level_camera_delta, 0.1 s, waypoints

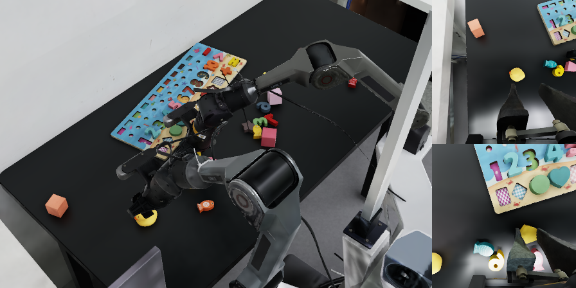R -67 1099 937, -22 95 23, 74 1 68, 32. L -149 1010 722, -31 88 35, 75 0 66, 49. Camera 1117, -1 75 66, 100 1 0

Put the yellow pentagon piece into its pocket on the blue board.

R500460500500499499468 L500500500500499499501
